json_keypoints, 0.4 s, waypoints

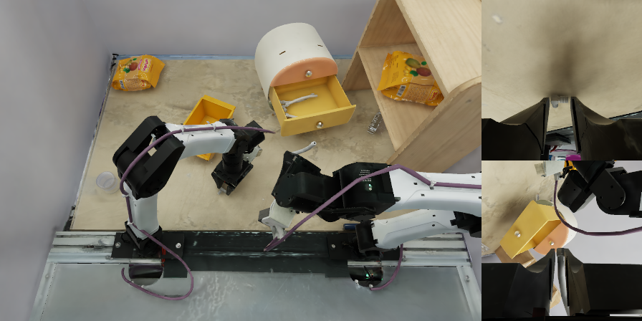R 144 -69 277, 64 38 -67, 19 76 62, 13. L 183 89 17, -3 3 -100, -59 -81 0, 32. Camera -168 31 879, 46 1 -89, 1 -100 -1
{"right": {"points": [66.9, -114.5, 357.4, 140.6, -81.4, 267.3, 147.0, -56.5, 287.6]}, "left": {"points": [187.1, 85.6, 136.6, 167.8, 68.0, 16.6, 198.3, 110.1, 16.8]}}

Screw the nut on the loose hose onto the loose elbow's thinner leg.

{"right": {"points": [67.2, -115.3, 357.5, 141.6, -76.2, 271.2, 145.3, -61.0, 283.6]}, "left": {"points": [186.8, 85.7, 133.5, 169.5, 70.7, 13.5, 196.3, 107.6, 13.7]}}
